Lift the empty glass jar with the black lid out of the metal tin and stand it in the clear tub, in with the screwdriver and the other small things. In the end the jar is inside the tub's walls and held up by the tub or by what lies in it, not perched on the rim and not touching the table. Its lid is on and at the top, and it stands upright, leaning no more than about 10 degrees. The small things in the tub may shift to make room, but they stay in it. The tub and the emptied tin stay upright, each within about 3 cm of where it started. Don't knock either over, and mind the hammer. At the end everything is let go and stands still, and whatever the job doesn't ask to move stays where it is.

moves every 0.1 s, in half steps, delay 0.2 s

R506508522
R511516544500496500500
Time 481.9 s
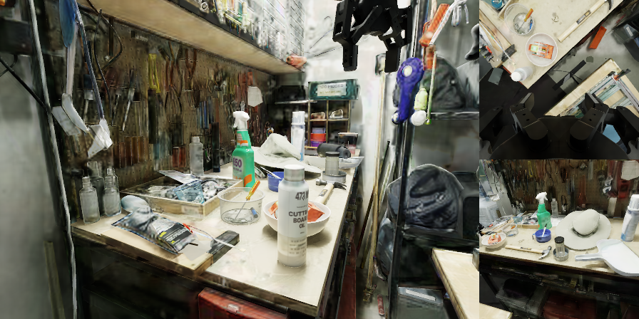C511 R555486361500600501593499536085

R519530579500494500500
R522538596499492499500
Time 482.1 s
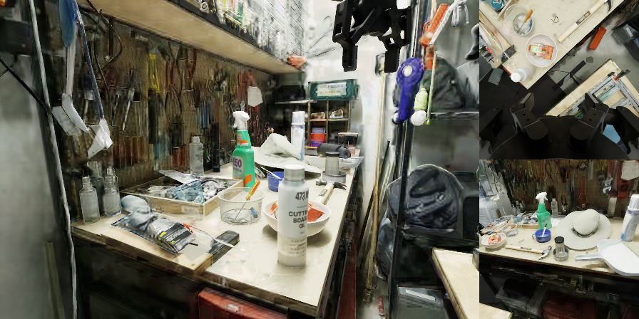C511 R555487364500600502593499536085

R528548618499492499500
R531552627497490500500
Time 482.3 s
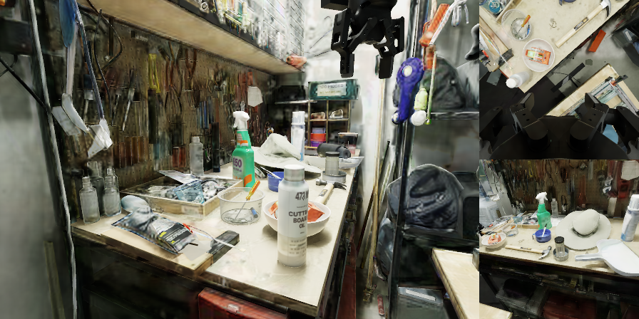C511 R557490373500600502592499539085

R534556632497490500500
R534556632497490500500
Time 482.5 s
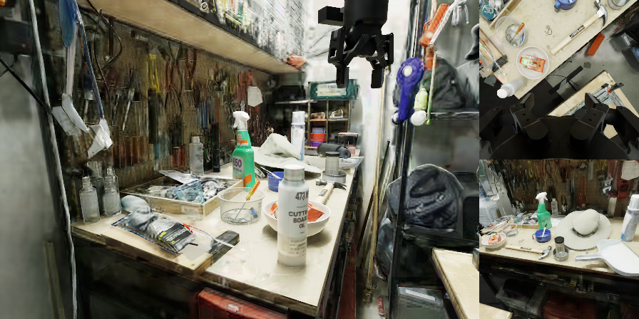C511 R560494384500600502591499541085

R533556631499490499500
R533556631499490499500
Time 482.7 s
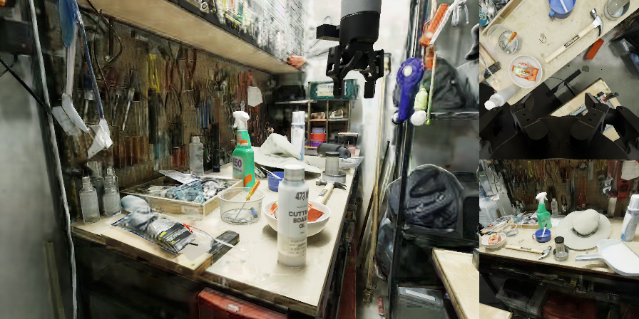C511 R563498397500600502590499544085

R533554631499490499500
R534552632497490500500
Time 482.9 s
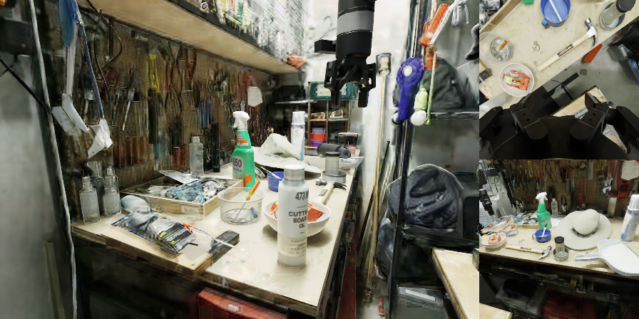C511 R566503409500600502588499547085

R534552632497490500500
R533552634499490501500
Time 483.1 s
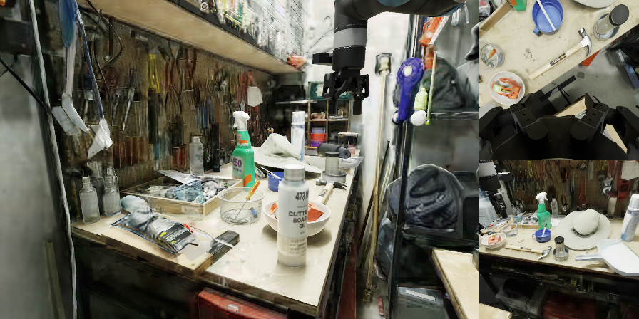C511 R569508421500600501587499550085

R533552634500490500500
R533552634500490500500
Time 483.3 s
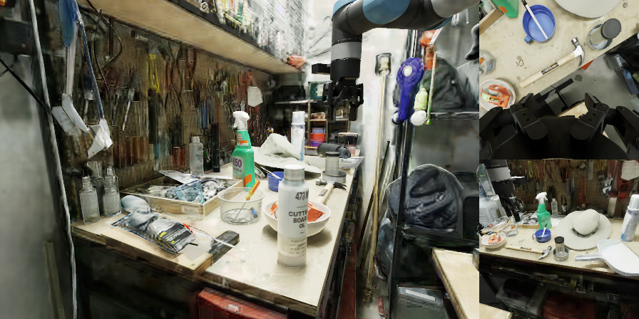C511 R572512433500600501585500553085

R533552634499490499500
R534552632497490500500
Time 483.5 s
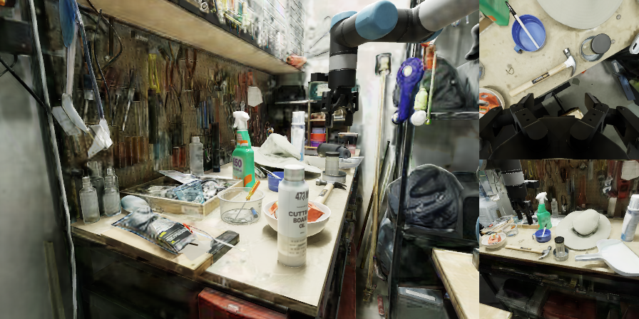C511 R575517445500600501583499556085

R530546617497490500500
R527542603499492501500
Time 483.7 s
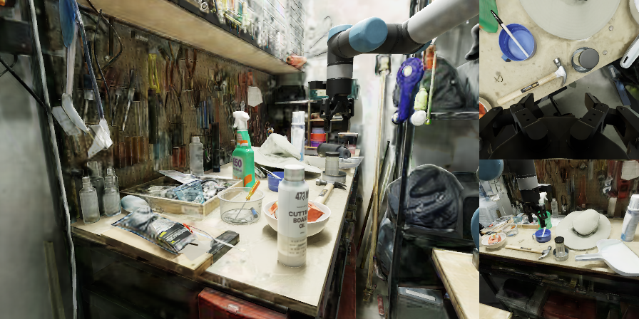C511 R577521457500600501581499558085

R519532573
R515526556
